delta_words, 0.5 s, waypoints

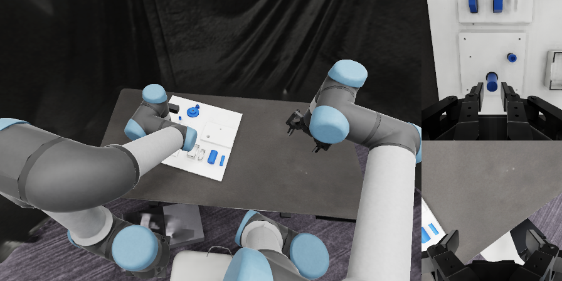R 319 657 404, -1 100 -2, 72 -1 -69, 85. L -171 880 544, 0 100 0, 95 0 -30, 24. Camera 963, 2 85 52, 100 -3 0

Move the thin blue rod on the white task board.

R right 0 L right 165 down 9 near 26 ccw 2 close 1
